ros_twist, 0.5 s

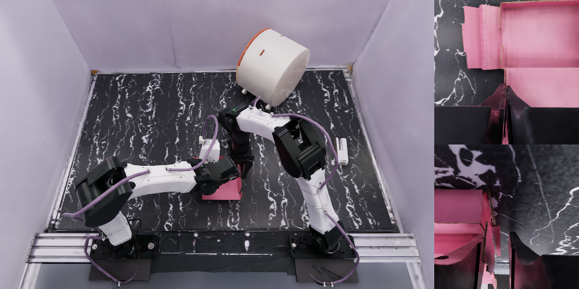R 255 -61 14, -21 -1 -98, 4 -100 0, 24. L 217 62 56, 66 7 -75, -1 -99 -11, 1. Camera -194 11 966, 51 1 -86, 0 -100 -1

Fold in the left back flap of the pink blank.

right_twist: {linear: {x: 0.045, y: 0.007, z: 0.007}, angular: {x: 0.00, y: -0.16, z: 0.00}}
right_gripper: {position: 0.025}
left_twist: {linear: {x: 0.001, y: -0.001, z: 0.001}, angular: {x: -0.01, y: -0.01, z: 0.00}}
left_gripper: {position: 0.000}
